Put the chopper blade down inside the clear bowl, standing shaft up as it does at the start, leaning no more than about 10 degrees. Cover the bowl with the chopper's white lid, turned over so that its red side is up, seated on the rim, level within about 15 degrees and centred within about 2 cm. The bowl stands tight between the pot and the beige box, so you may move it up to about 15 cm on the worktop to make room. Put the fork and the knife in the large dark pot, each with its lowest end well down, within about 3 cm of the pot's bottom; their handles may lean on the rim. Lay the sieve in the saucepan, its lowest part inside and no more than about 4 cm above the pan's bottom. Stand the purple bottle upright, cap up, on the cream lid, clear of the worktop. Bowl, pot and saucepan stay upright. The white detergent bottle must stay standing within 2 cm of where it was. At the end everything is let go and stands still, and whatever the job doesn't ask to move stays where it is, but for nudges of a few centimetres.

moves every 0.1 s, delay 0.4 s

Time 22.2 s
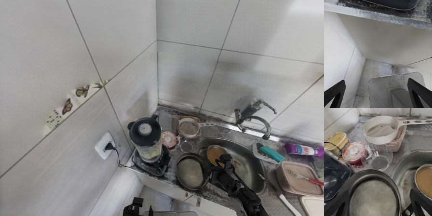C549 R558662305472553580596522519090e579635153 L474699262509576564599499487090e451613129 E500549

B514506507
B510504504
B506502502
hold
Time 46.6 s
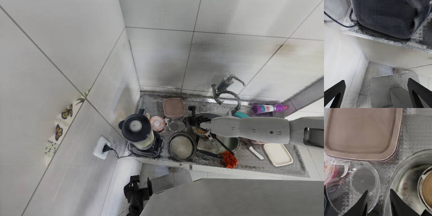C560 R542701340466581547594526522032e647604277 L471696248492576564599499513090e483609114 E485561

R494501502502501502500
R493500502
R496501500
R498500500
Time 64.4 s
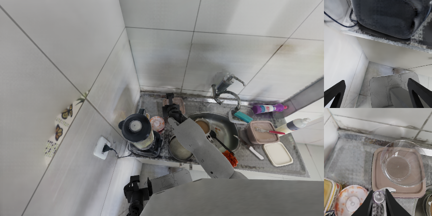C560 R513674354488571570599502515018e581650229 L471696248492576564599499513090e483609114 E485561

R511496528
R514497534
R512493526e516492526
R507504515501499499500e519492520
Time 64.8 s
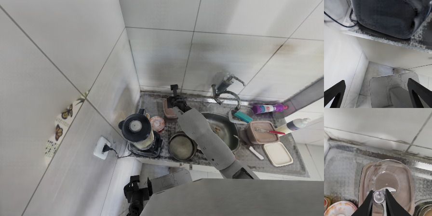C560 R519672367489570570599501515018e584649239 L471696248492576564599499513090e483609114 E485561

R505514510
R508521508
R503517504
R500512501e510496506
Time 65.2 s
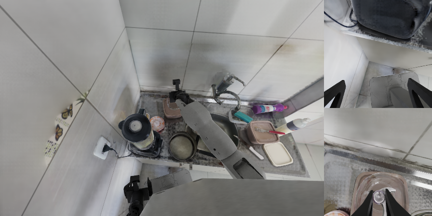C560 R522672377487571570599501517018e587647248 L471696248492576564599499513090e483609114 E485561

R500507502e511495507
R503505503
R506504505
R503505502
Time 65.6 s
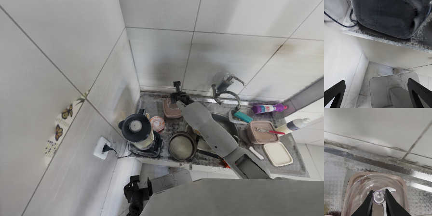C560 R524680378488571569598500518018e591646251 L471696248492576564599499513090e483609114 E485561

R501505501
R500505501e507496505
R500502501e507496505
R502499502
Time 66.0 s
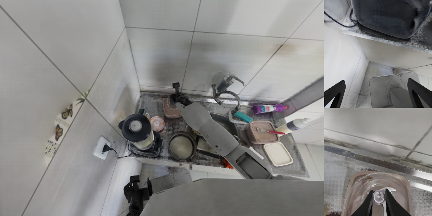C560 R523683378487571569598500518018e593645252 L471696248492576564599499513090e483609114 E485561

R504496504
R502497502
R501497501
R501497501
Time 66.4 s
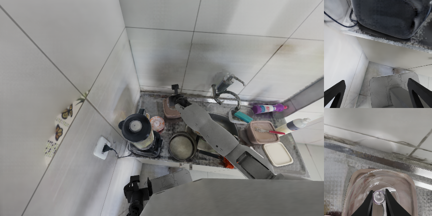C560 R522685378486571569598500519018e595645253 L471696248492576564599499513090e483609114 E485561

R501498501
hold
R501498501
R500498500
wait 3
R500502500
R500505500
R500505500
R500505499
R499505499
R499505499e505497503
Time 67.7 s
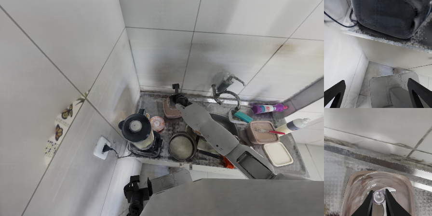C560 R523685378487571570598500518018e595645253 L471696248492576564599499513090e483609114 E485561

R499506499e506497504
R500506500
R501504500
R500504499
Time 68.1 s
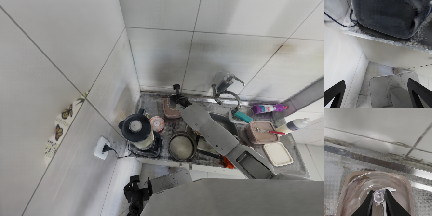C560 R524688379488570570598500518018e595645254 L471696248492576564599499513090e483609114 E485561

R500506499
R500506499
R500506499
R499506499
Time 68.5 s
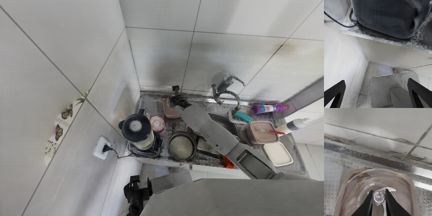C560 R524690378488571570598499518018e596644254 L471696248492576564599499513090e483609114 E485561

R498505499
R499506499
R499508498
R500508497
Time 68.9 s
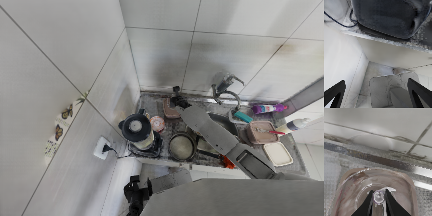C560 R524692379488571570598500517018e596644255 L471696248492576564599499513090e483609114 E485561

R499507496
R500500500500500500500
hold
hold
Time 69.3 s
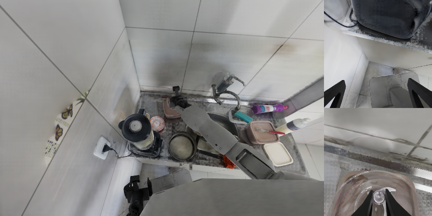C560 R524692380488569571599500517018e596644255 L471696248492576564599499513090e483609114 E485561

R500502498
R500502498499500500516
R500501499500500500516
R499500499500500500511
hold
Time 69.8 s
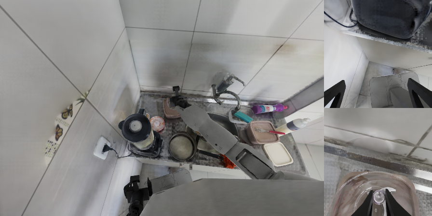C560 R524692381488569571599500517018e596644255 L471696248492576564599499513090e483609114 E485561

hold
hold
hold
R500486498
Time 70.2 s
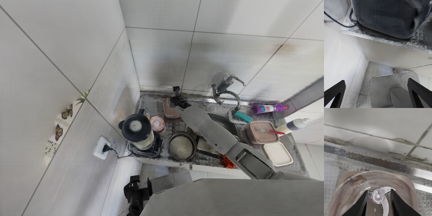C560 R524693380488569571599500517034e596644255 L471696248492576564599499513090e483609114 E485561

R501473496
R491470491498499500500
R483475488495498500500
R472487484492497501500
R465494482491496501500
R463497482492496501500
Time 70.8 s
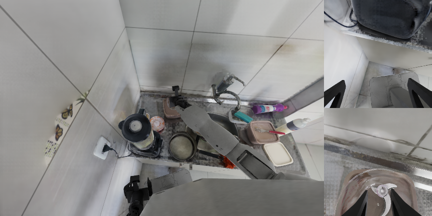C560 R523688378487570570598499518034e595644254 L471696248492576564599499513090e483609114 E485561

R464497483492496501500
R466497483491496500500
R466496484491496500500
R465501485491496500500e478497508
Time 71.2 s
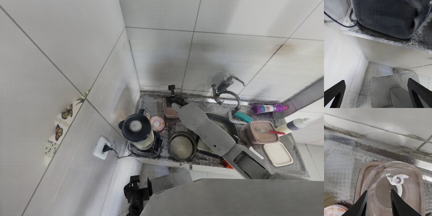C560 R513685371485578561597501523034e589645254 L471696248492576564599499513090e483609114 E485561

R464507485490496501500e479496510
R469508487491496500500
R479515495492498499500
R481521497493498500500
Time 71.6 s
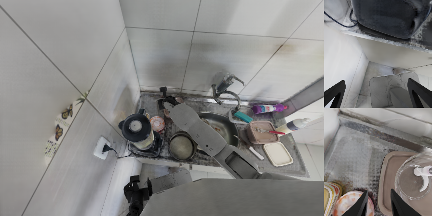C560 R500685363483585549596503528034e579646254 L471696248492576564599499513090e483609114 E485561

R486522500494498500500
R490516500496498500500e501493518
R493513501496499500500e505492519
R498509505498499499500
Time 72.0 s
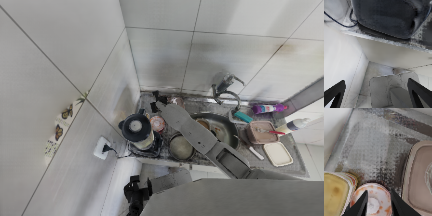C560 R490693359482591538595506531034e573645258 L471696248492576564599499513090e483609114 E485561

R501506509499500500500
R499505505
R498505502499500500500e506493514
R497505501498499500500e508492517
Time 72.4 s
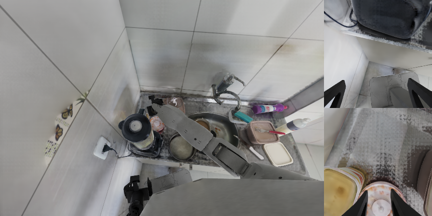C560 R485700356480593531594508534034e572643262 L471696248492576564599499513090e483609114 E485561

R501504505
R504501511
R501500506
R499500502e505494511
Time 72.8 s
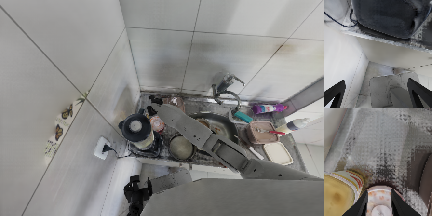C560 R484703356479593529593510535034e572642266 L471696248492576564599499513090e483609114 E485561

R499498501e506494510
R502497504
R505495508
R502496505
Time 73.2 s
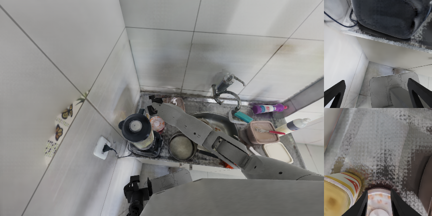C560 R484705358480594529593509535034e574641269 L471696248492576564599499513090e483609114 E485561

hold
hold
hold
hold
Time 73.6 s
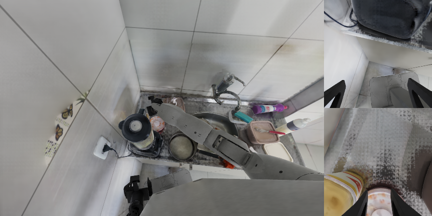C560 R484705358480594529593510535034e575640271 L471696248492576564599499513090e483609114 E485561

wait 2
R500510502
R499522503
R500529504
R500529505e494492514
R498520500499495498500e500490517
R499510498498491498500
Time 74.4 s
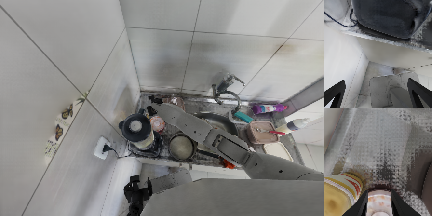C560 R484707359480593529593510535034e575639272 L471696248492576564599499513090e483609114 E485561

R502500495499486497500
R507500490499482496500
R508499487499480495500e523484524
R506498487499480495500e521480528
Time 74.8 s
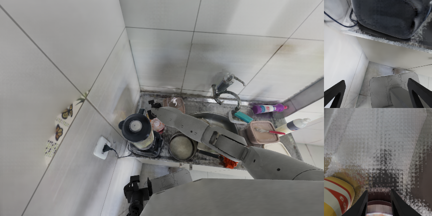C560 R482719358479594526591509541034e575637277 L471696248492576564599499513090e483609114 E485561

R505497488498480497500
R505496492500481497500
R505497490501480497500
R503497489500480497500e510473530
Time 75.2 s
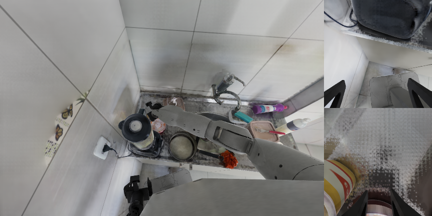C560 R484719354479595521579505561034e579633283 L471696248492576564599499513090e483609114 E485561

R505497491500481497500e508470532
R505496493501479497500e505469531
R510492498502479497500
R514492498502481497500
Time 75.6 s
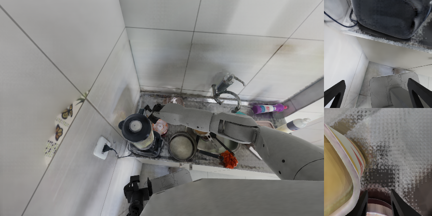C560 R484719348477596513559503581034e585626293 L471696248492576564599499513090e483609114 E485561

R521494498501484497500
R525495497501486498500
R528496496500488498500
R530497496500489498500e523492500
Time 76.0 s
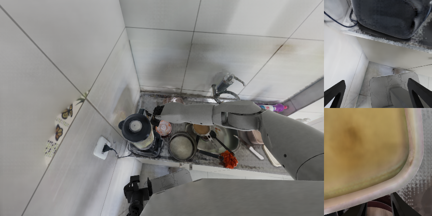C560 R487720342478597506533502594034e588616303 L471696248492576564599499513090e483609114 E485561

R529497498500491498500e524497495
R531502494500493498500
R533503492499494497500
R534503493499495497500
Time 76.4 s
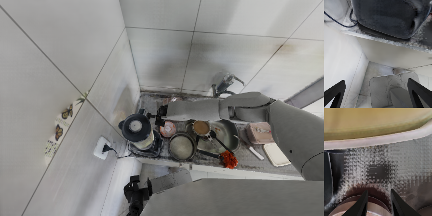C560 R495718340479598502513500599034e594609307 L471696248492576564599499513090e483609114 E485561

R523502496499497498500e518505489
R522502499e518509485
R523507492
R523506491498499499500
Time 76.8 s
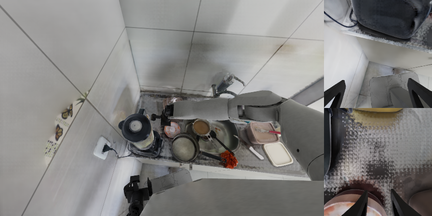C560 R505717339480598501503499600034e602607307 L471696248492576564599499513090e483609114 E485561

R517505492498499498500
R515505494e509505491
R514504495e509506489
R515507491
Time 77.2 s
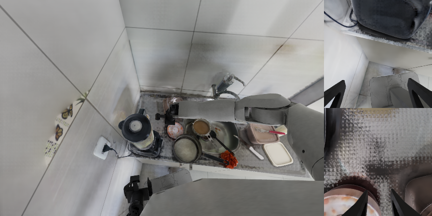C560 R512716340480598502501499600034e609608304 L471696248492576564599499513090e483609114 E485561

R515505492499499498500
R515505493
R514505493
R513504494e508503492
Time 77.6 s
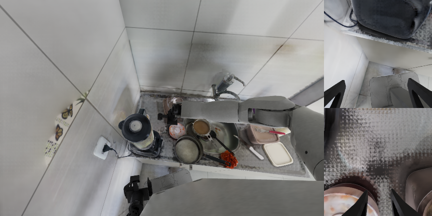C560 R515716341480598501500499600034e612608302 L471696248492576564599499513090e483609114 E485561

R510504494e506504493
R508505492
R505504492
R504504492
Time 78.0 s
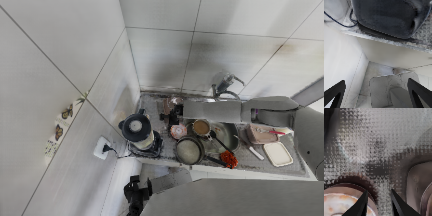C560 R518716341481598502499498600034e614608301 L471696248492576564599499513090e483609114 E485561

R505504493
R505504493
R504504493
R503503494
R503503495
R503502496
R502501497
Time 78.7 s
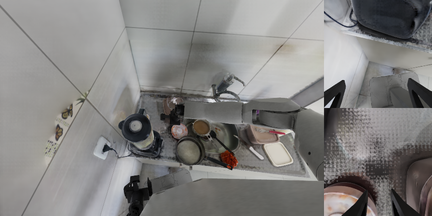C560 R519717341481598502499498600034e615609300 L471696248492576564599499513090e483609114 E485561

R501501498
R501501498
R489500496499499500522
R478500494499498500522
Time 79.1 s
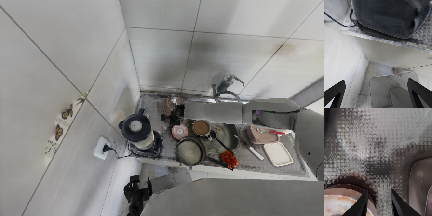C560 R520717340482598501499499600034e615609300 L471696248492576564599499513090e483609114 E485561

R476501481499493500513
R474498471500489502500
R481495469500487502500e498504496
R485493473501487502500e501504495
R495494478502488502500
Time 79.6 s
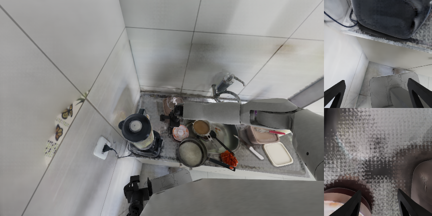C560 R518719338484599500498500600054e613610300 L471696248492576564599499513090e483609114 E485561

R500500500500500500500 B500500500
R500500500500500500500
R498501501
R494495503
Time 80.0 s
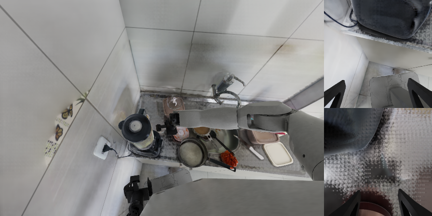C560 R514721324485599496481501598056e611612299 L471696248492576564599499513090e483609114 E485561

R493494504
R494494505
R494494505
R494482510
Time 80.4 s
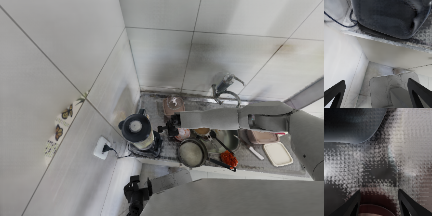C560 R516722323486599495482503598056e612612299 L471696248492576564599499513090e483609114 E485561

R495471515
R495462517501502503495
R498460523502506503495e516491499
R506461522501512505492e524494490
R511464515500516506492
R518469506499518506492
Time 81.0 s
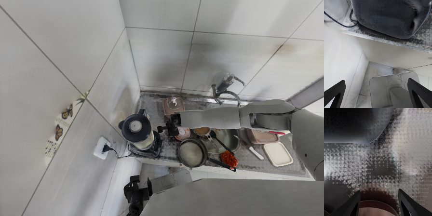C560 R515718322486599493480504598055e614610299 L471696248492576564599499513090e483609114 E485561

R518470505499519506492
R516470507499519507495
R514470510499518507500
R514474514499518507500e521494486
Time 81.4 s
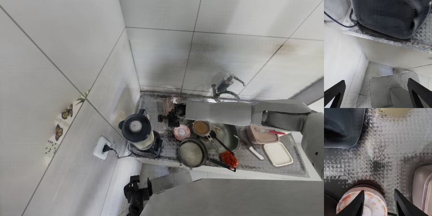C560 R516701331477597498497501600043e622608296 L471696248492576564599499513090e483609114 E485561

R514479517499519507500e518493489
R514482525499519506500
R513484532500519507500
R513490531500518507500
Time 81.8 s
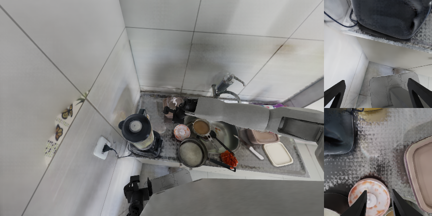C560 R521689335467594504524504597036e633609288 L471696248492576564599499513090e483609114 E485561

R514495531499518507500e506497496
R513496531499519507500e504495500
R514492537500519506500
R514486543501519507500
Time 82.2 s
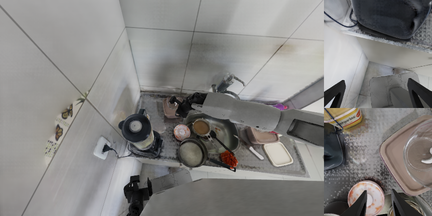C560 R526682345460591513548509587036e638608283 L471696248492576564599499513090e483609114 E485561

R513488540500519507500
R511494533499519507500e498500501
R506498526499517506500e497499503
R503496520500511504500
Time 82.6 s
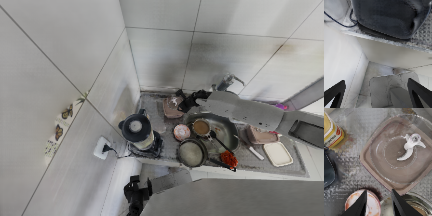C560 R532681357456587521568516572036e639609281 L471696248492576564599499513090e483609114 E485561

R500494521501510504500
R497494522501511505500
R496497519501511505500
R496500512500508503500
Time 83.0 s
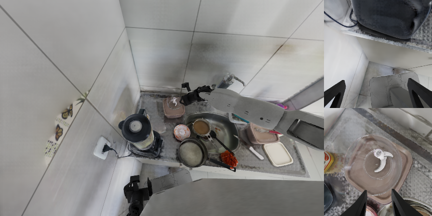C560 R536681368456584531581523554036e638610281 L471696248492576564599499513090e483609114 E485561

R497501508499506502500e495500504
R497498510500506503500e495499505
R497495513501506503500
R498493516501507502500
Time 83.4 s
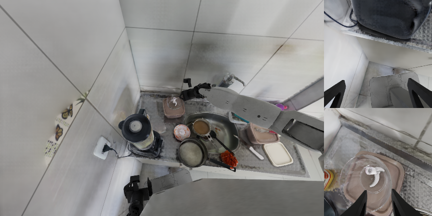C560 R536680376456581538587528541036e636612281 L471696248492576564599499513090e483609114 E485561

R496495513501506502500
R495496508501504502500
R498496506
R500496504
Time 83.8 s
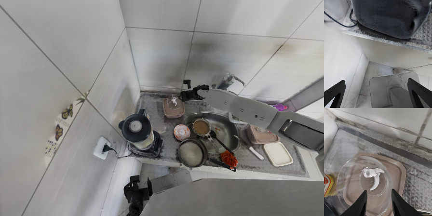C560 R535682377456581540588530536036e634613281 L471696248492576564599499513090e483609114 E485560

R501496504
R501495504
R501495504
R500495504
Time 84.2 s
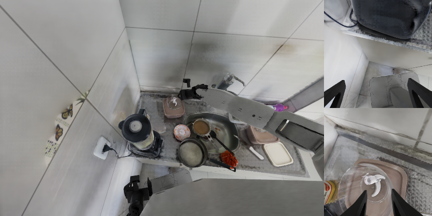C560 R534682379456580542589532532036e632615282 L471696248492576564599499513090e483609114 E485560

R500496503
R500497501
hold
R500498501
hold
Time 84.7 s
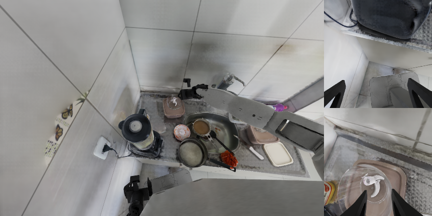C560 R534682380457580542589532532036e632615282 L471696248492576564599499513090e483609114 E485560

hold
R501508499
R501516498499500499500
R501513499
R499512498
R499511499499500500500
R500511499
R500508499
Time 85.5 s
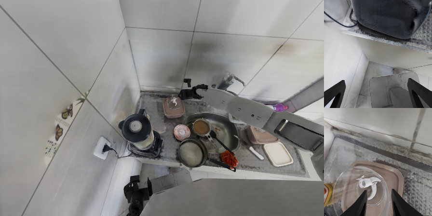C560 R535685381458580543590531530036e631615282 L471696248492576564599499513090e483609114 E485560

R500507498
R500507499
R499507499
R499508499
